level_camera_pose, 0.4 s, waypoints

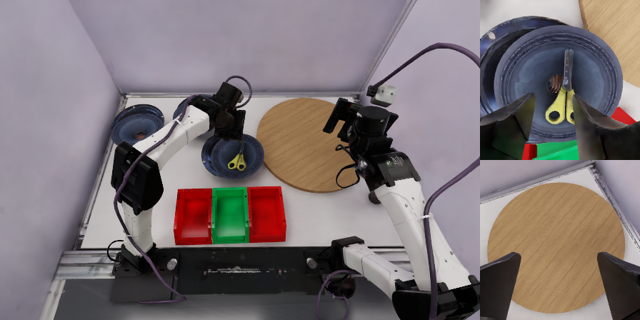R 315 537 443, 26 33 91, 95 8 -30, 87. L -20 696 507, 25 85 45, 96 -16 -23, 41. Camera 856, 0 86 51, 100 0 0
R579634361526533591595508470087 L495674377525585545596484477041

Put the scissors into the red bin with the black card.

L500675376527587542595482475040
